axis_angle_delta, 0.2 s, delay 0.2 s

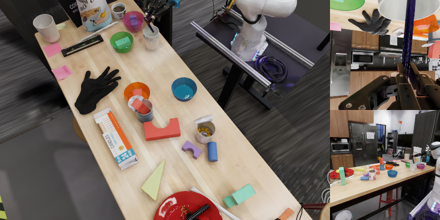R 415 -315 199, 89 23 -40, -24 97 2, 12. Camera 934 366 976, -31 -33 -89, -74 68 0

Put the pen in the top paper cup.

position: 0.2 0.0 -3.6; rotation: -0.50 -0.86 -0.08 1.5; gripper: 0.0
